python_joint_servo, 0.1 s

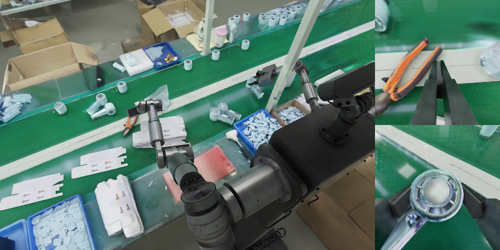R joints 132 -76 -65 -52 38 77 -70, 680 -416 79, 58 46 -67, 61 -79 -1, 58. L joints -135 -97 106 -42 3 52 -17, 807 335 58, 59 -3 -81, -6 -100 0, 0. Camera -120 513 1137, 52 -29 -80, -48 -88 0
right.servo_j([2.303, -1.322, -1.133, -0.899, 0.667, 1.336, -1.218])
right.gripper.move(0.058)
left.servo_j([-2.352, -1.697, 1.854, -0.725, 0.060, 0.899, -0.292])
left.gripper.move(0.000)

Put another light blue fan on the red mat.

right.servo_j([2.249, -1.278, -1.127, -0.986, 0.741, 1.403, -1.169])
right.gripper.move(0.017)
